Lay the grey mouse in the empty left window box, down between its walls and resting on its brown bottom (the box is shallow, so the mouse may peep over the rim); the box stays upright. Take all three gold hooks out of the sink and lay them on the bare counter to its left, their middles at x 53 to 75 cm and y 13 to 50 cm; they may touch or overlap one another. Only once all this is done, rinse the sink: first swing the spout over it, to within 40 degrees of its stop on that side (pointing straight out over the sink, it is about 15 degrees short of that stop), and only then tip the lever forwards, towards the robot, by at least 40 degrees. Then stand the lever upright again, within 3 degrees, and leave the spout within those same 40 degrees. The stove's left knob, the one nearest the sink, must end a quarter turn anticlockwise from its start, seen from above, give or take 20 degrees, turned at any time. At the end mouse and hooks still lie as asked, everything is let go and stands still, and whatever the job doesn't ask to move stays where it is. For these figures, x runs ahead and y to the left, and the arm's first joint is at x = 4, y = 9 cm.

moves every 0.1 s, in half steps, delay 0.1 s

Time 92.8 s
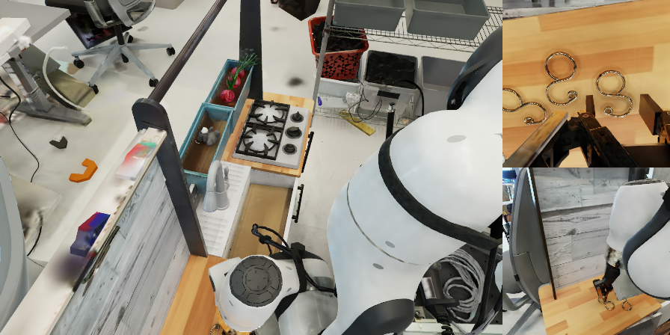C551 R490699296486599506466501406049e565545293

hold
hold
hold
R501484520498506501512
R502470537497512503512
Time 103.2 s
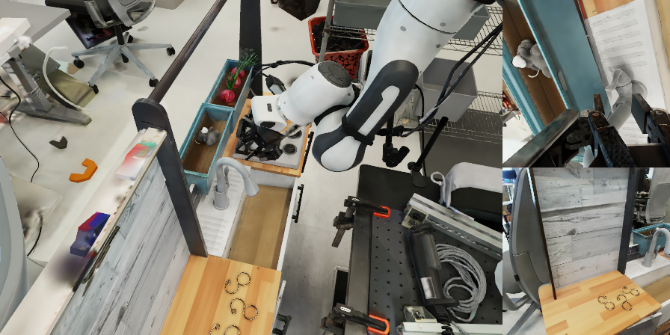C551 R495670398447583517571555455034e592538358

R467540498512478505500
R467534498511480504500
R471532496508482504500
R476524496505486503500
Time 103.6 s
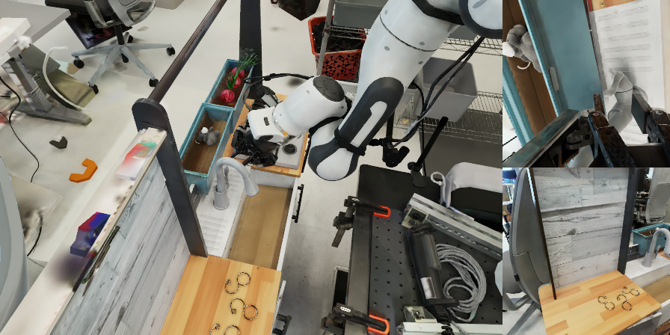C551 R492676398444582516574557465034e588545360

R480518498504490505500
R482514497504494505500
R483512496503494503500
R482512494
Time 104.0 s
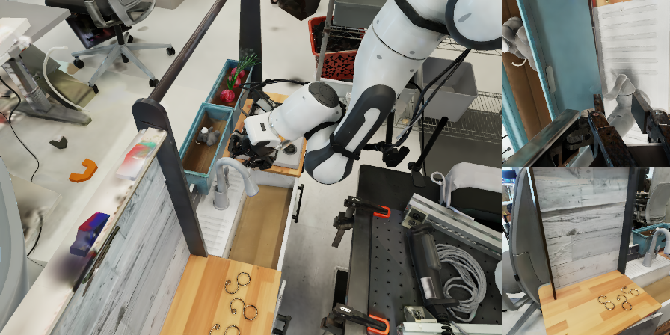C551 R489680398443581515575558469034e587549361

R482512494
R485512497
R490508498
R493506498
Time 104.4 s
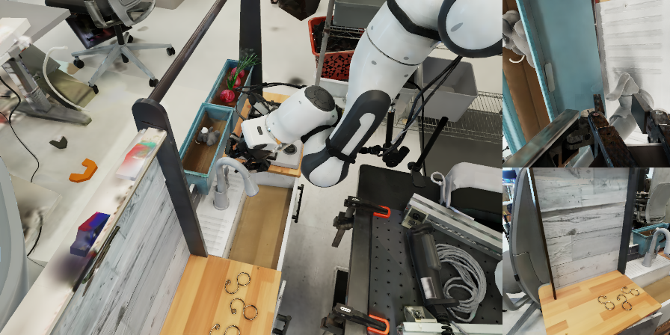C551 R487682398443581515575559471034e585552361

hold
hold
hold
hold
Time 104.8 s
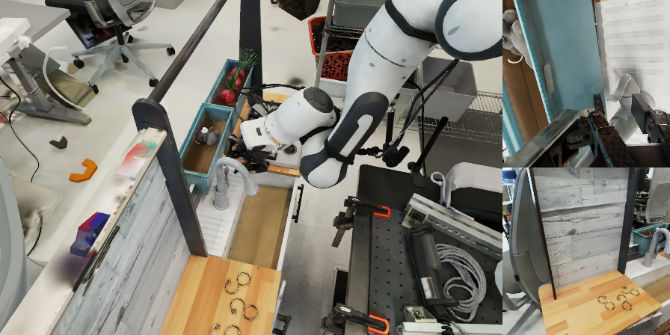C551 R486683398443580515575559471034e585553361

hold
hold
hold
R497504500
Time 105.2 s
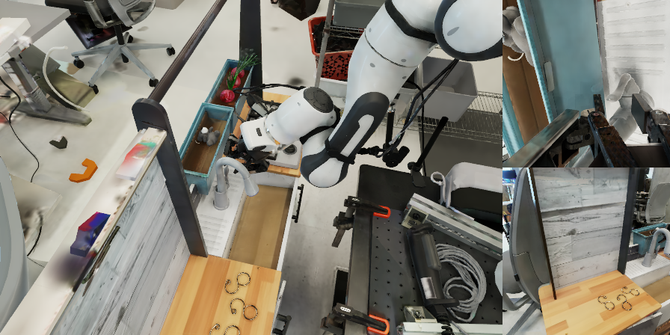C551 R486683398443581515576559473034e585553361

R493508501
R488516502
R484522503
R483524504
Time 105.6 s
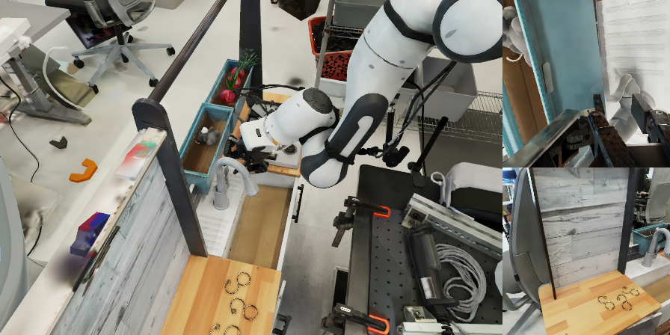C551 R486684398442580515576559472034e584554361

R481524505
R484520506
R487516506
R501510502497502497493
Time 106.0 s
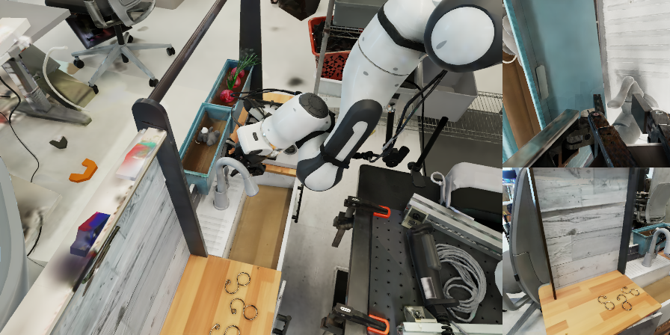C551 R484687398442580515575560472034e583558361

R513508497498502494493
R528508493495502488495
R541510490494502484500
R541508490496502485500
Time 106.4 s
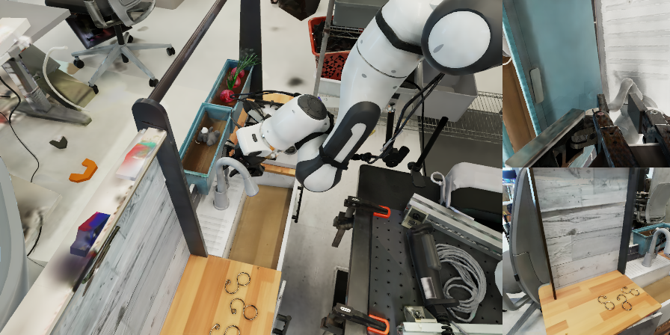C551 R484688398443581515576559472027e583559362

R546508490494502484500
R549506490495502481500
R551504489495502481500
R545500489494502484500
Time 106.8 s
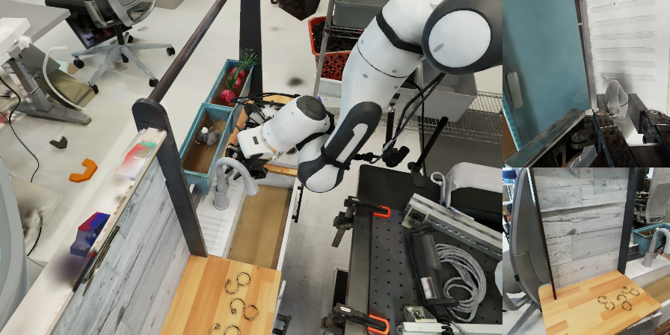C551 R487691397446583514578555472027e583558362

R542498488494502484500
R539500488494502484500
R539502488493502482500
R537502488493502482500
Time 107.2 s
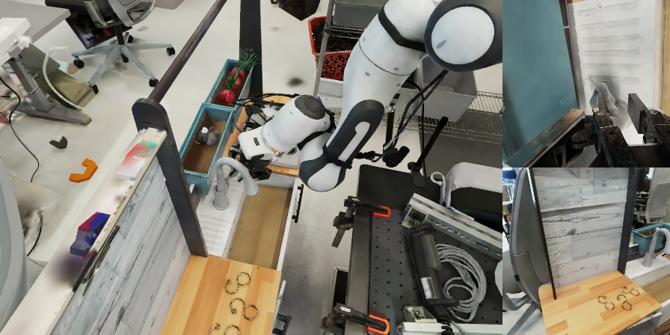C551 R489692397450586513581552471027e584557362

R534498488494502487500
R528494487494500489500
R524492488494500492500
R524490488494500492500
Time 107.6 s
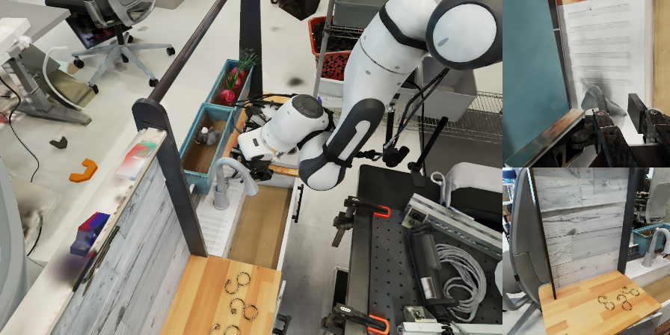C551 R491694397454588513583548471027e584557362

R522490489495500494500
R522490489495500494500
R519490489496500495500
R515490493
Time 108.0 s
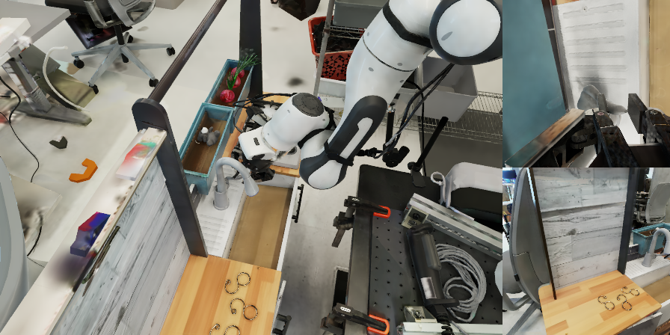C551 R493694396455589511583546469027e585556363

R509492495
R503496497
hold
R496502501
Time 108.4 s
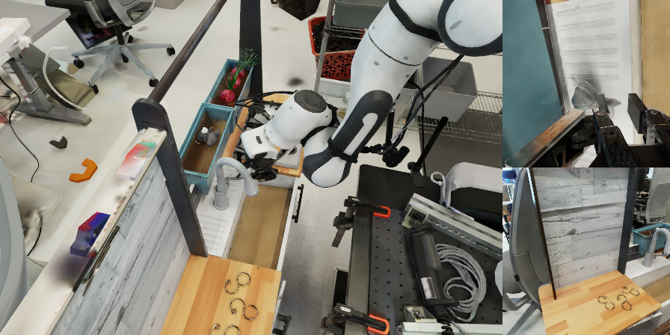C551 R495692395457589510584544469027e587554363

R495504504
R495502504
R495502504
R495504504
R495502504
R495502504
R495502504
R495502504
R495504504
R497504503
R496504501
R497506500
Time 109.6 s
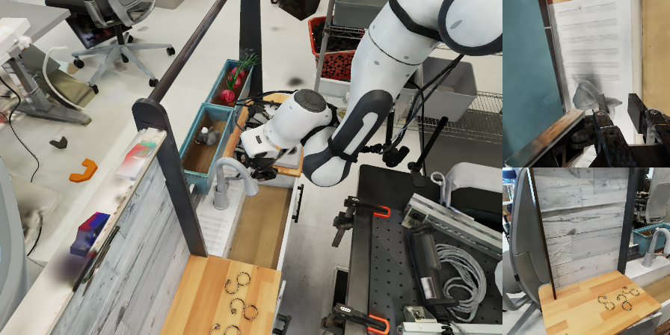C551 R494692395456589511584545469027e587554363

R497504500
R497504500
hold
hold
R493496501
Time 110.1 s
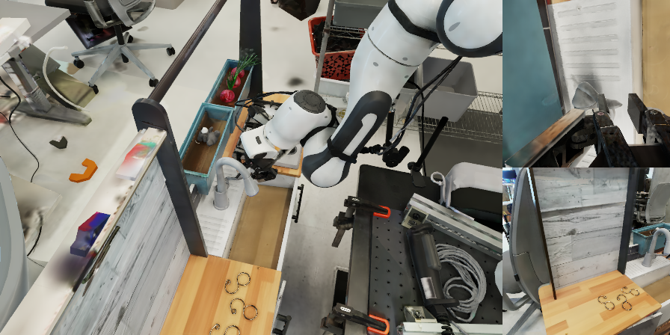C551 R494693396456589511584545469027e587554363

R488492502
R484488503
R483488501501500502500
R483488501
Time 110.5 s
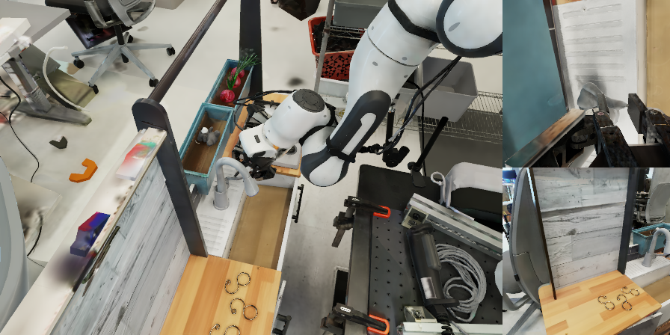C551 R493692396456589511584546470027e587554363

R487490500
R484488500500500503500
R483486501501500504500
R484486500
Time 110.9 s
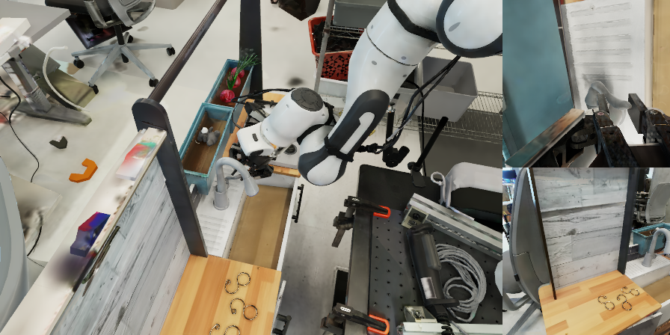C551 R491691397455588512583547470027e586554363

R483486501501500507500
R480484501501502507500
R482484500501502507500
R480486501502500509500
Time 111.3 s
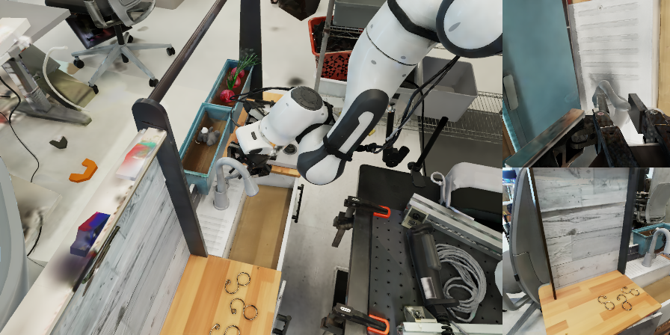C551 R490689397453587512582549470027e586554363

R480486501502500509500
R483490501502500509500
R484492503502500509500
R483492504502500509500
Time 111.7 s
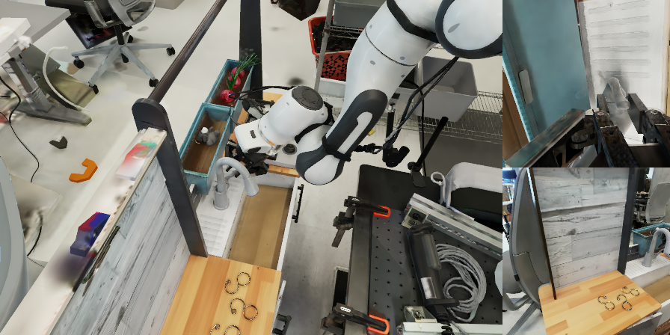C551 R487687397450586512581551471027e586555363

R480492504503502510500
R478494505503502510500
R478496505503500510500
R478498505503500510500
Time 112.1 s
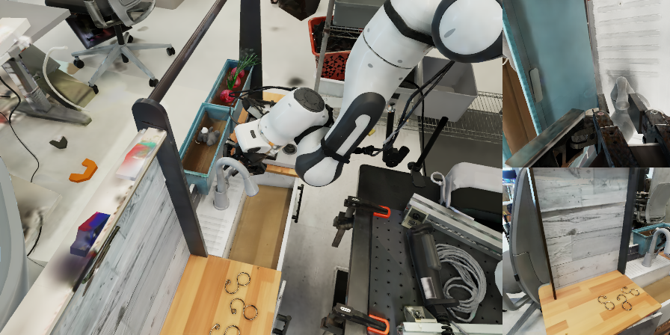C551 R485687398447584513579555471027e585556363

R479498507503500510500
R479500507503502510500
R479500507502502506500
R477498506
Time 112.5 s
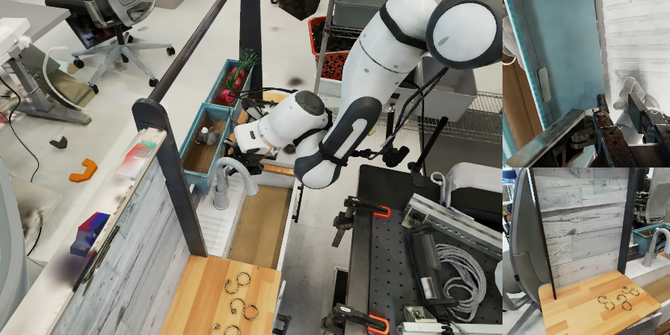C551 R483687398443581514576558471027e584558362

R477496506
R475494508
R500500500500500500500
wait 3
R503494500
R506488498
R513478497
R519470495
R533448493
R550428492
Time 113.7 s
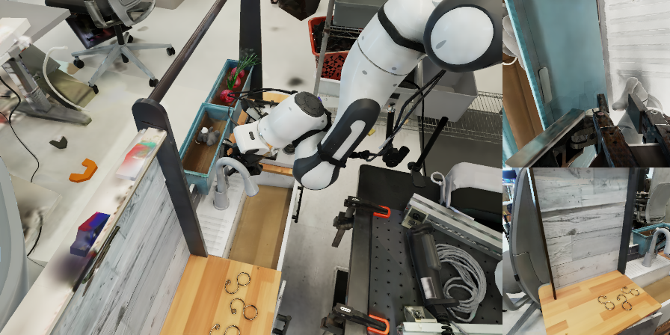C551 R482687398443581514576559471027e584557362

R575404493
R596390493
R610392495497500497540
R613398492496500495540
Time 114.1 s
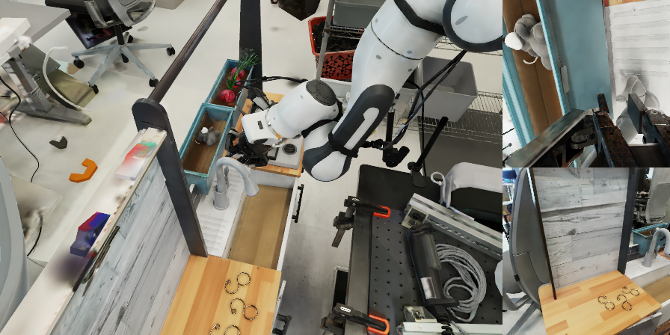C551 R488677400442580515575560472028e588549362

R588426484495500497540
R562452477495500497540
R538472474495500497540
R523484471495500497531
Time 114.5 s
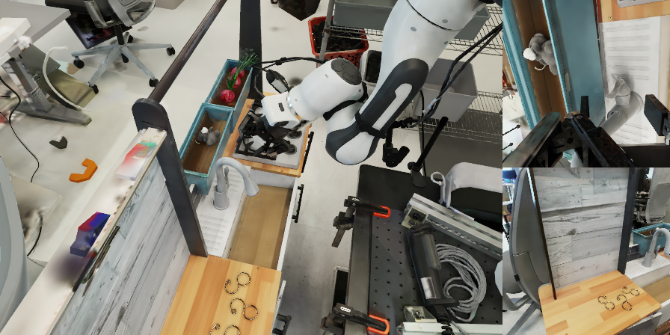C551 R498668403442580516575560472057e596539363

R517486473496500498521
R516486479496500498512
R517486486
R512488493
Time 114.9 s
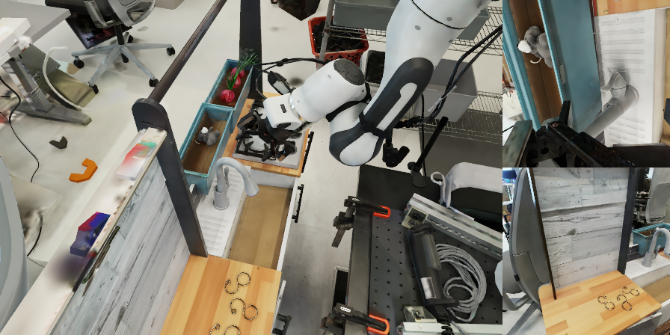C551 R499667399442580514575559472088e597538362

R510492500
R504498502
hold
R498506501
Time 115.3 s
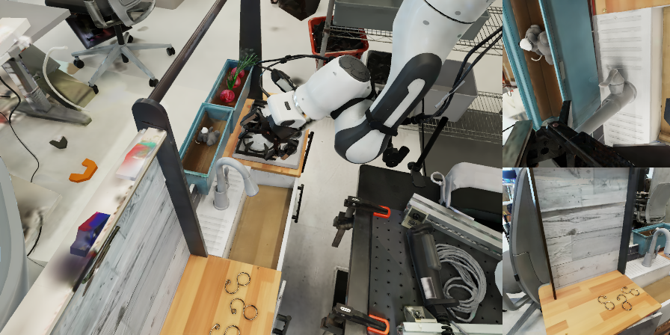C551 R501665399442580514575559471088e599536361

R496506501
R496504501
R497504503
R497502503
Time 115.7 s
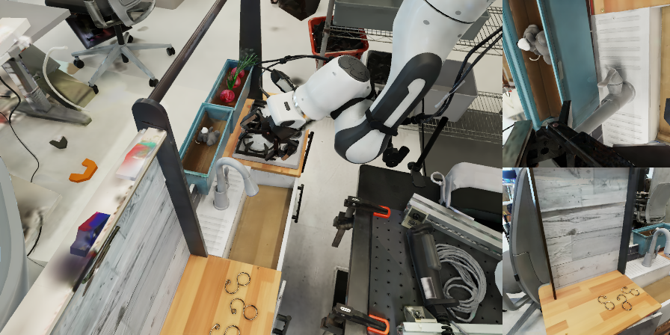C551 R501665398443581514576559471088e599536361

R495502504
R495502504
R495502504
R495502504
R497502503
R496502501
R497504500
R497504500
R497504500
R497504500
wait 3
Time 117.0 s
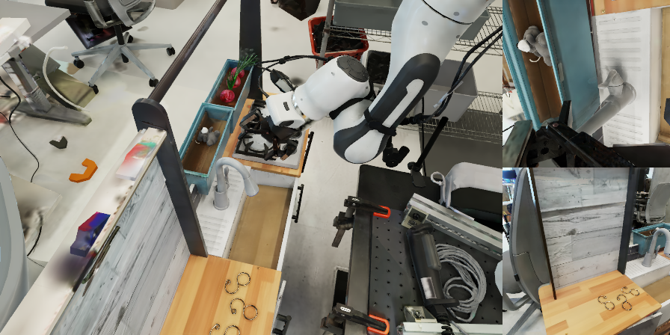C551 R501666399443581514576559471088e599536362

hold
hold
hold
hold
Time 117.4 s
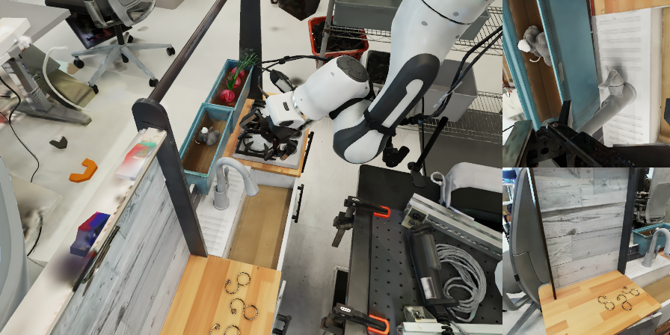C551 R500666399443581514576559471088e598536362

hold
hold
hold
hold
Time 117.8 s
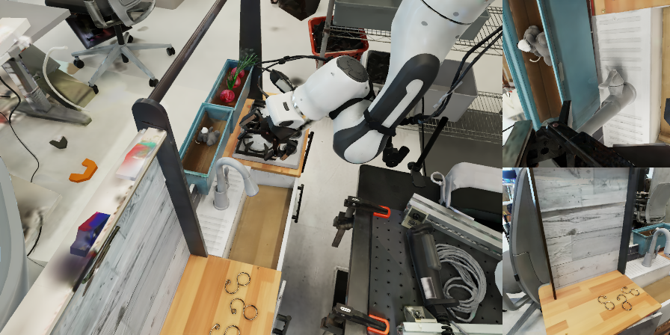C551 R500666399443581514576559471088e598536362

hold
hold
hold
hold
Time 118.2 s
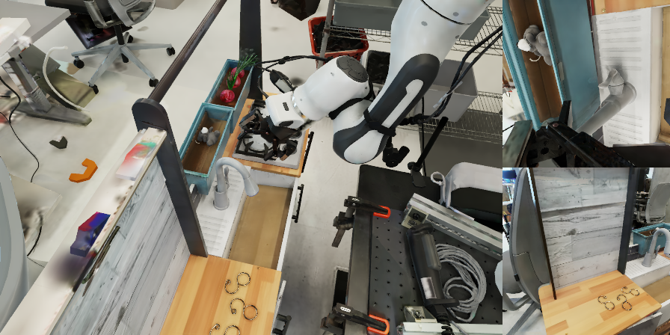C551 R500666399443581514576559471088e598536362

done
